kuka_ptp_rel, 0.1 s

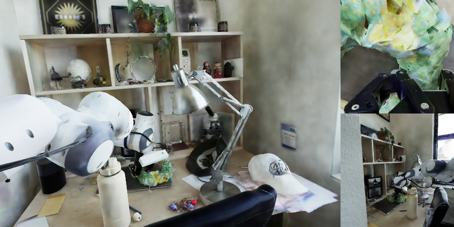R joints -7 68 27 -58 -15 130 -53, 798 162 36, 12 23 -97, -89 46 0, 40. Camera 63 -385 523, 88 44 -19, 43 -90 -6

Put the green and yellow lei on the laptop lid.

GRIP(0.5)
